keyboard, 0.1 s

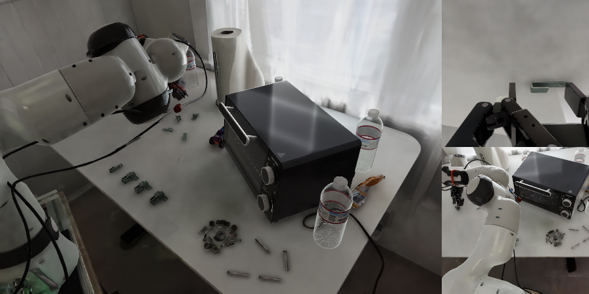R -368 628 1062, -57 82 -1, 2 -1 -100, 60. Camera 647, -5 62 78, 100 9 0

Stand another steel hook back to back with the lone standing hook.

> x5
